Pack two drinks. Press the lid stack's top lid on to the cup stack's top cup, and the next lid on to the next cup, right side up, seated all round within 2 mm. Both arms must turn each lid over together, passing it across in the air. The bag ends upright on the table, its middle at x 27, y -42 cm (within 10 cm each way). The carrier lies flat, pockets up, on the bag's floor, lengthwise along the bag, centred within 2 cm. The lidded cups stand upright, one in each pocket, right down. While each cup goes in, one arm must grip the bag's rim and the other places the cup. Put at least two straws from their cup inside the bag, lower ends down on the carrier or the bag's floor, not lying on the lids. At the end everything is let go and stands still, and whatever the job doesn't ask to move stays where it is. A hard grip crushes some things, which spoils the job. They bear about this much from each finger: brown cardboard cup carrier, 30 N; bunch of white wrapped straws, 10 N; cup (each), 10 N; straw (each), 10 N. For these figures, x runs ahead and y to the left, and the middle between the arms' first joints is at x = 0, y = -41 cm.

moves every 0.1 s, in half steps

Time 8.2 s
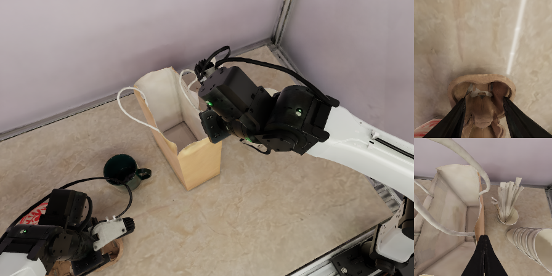C564 R501623328463573557585502553002 L434677261512599503548497413062

L445410470510490487534
L437408469516488483534
L444422468517490482523
L460442466512496484500
L481460474509502486500
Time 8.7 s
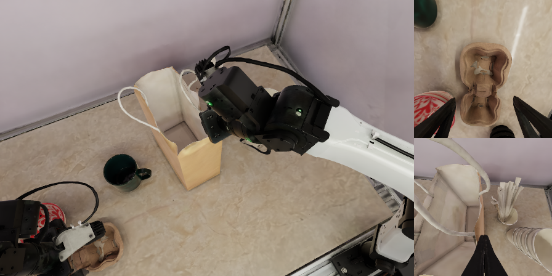C564 R501623328463573558585502552002 L423668257517598509556498417094

L487464481508502488500
L489462482509502489500
L484460482511500490500
L484458482511500490500
L485460484511500490500
